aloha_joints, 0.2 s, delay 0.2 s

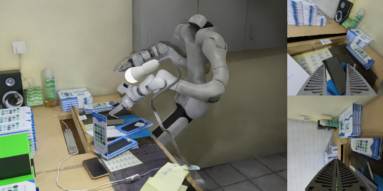R joints -127 12 9 -167 96 -14 -56, 434 -253 268, 92 0 -38, -38 0 -92, 0. L joints 69 48 21 -117 -79 57 8, 549 36 119, 49 -63 -61, -56 -76 33, 62. Camera 972 1679 820, -33 -88 -34, -94 35 0
[1.197, 0.831, 0.359, -2.037, -1.372, 0.989, 0.145, 0.52, -2.218, 0.210, 0.157, -2.913, 1.678, -0.246, -0.983, 0.00]

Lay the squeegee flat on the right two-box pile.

[0.904, 0.737, 0.647, -1.971, -1.172, 1.137, 0.042, 0.58, -2.218, 0.210, 0.157, -2.913, 1.678, -0.246, -0.983, 0.00]
